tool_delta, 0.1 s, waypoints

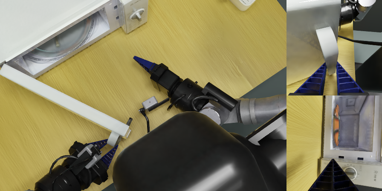R -21 1028 283, -81 19 56, -16 -98 11, 0. L -84 978 32, 64 50 58, 67 0 -74, 23. Camera 1116, 0 99 17, 100 0 0

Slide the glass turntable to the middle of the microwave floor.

R495500493500501500500 L505496506503500500477
